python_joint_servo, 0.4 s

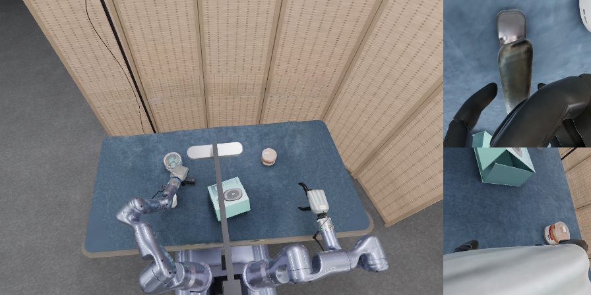R joints 5 -64 3 -95 -91 89 0, 338 -360 194, 48 60 -64, 82 -4 57, 103, tips -17 67 142, -21 155 144, -31 82 98, -43 82 79, -60 84 69. L joints -63 -85 -4 -72 32 35 37, 527 222 36, 5 -25 -97, 99 -12 8, 44, tips 0 84 128, 14 120 154, 20 80 98, 33 81 78, 48 86 68. Camera -102 9 1342, 54 0 -84, -4 -100 -2
right.servo_j([0.084, -1.120, 0.049, -1.656, -1.586, 1.547, -0.007])
right.gripper.move(0.103)
right.move_thumb(-0.017, 0.067, 0.142)
right.move_index(-0.021, 0.155, 0.144)
right.move_middle(-0.031, 0.082, 0.098)
right.move_ring(-0.043, 0.082, 0.079)
right.move_little(-0.060, 0.084, 0.069)
left.servo_j([-1.108, -1.477, -0.078, -1.250, 0.563, 0.605, 0.642])
left.gripper.move(0.044)
left.move_thumb(0.000, 0.084, 0.128)
left.move_index(0.014, 0.120, 0.154)
left.move_middle(0.020, 0.080, 0.098)
left.move_ring(0.033, 0.081, 0.078)
left.move_little(0.048, 0.086, 0.068)

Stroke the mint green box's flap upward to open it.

right.servo_j([0.182, -1.074, -0.002, -1.548, -1.656, 1.453, 0.370])
left.servo_j([-1.141, -1.359, -0.079, -1.380, 0.506, 0.612, 0.659])
left.gripper.move(0.067)
left.move_thumb(0.001, 0.081, 0.132)
left.move_index(0.013, 0.126, 0.155)
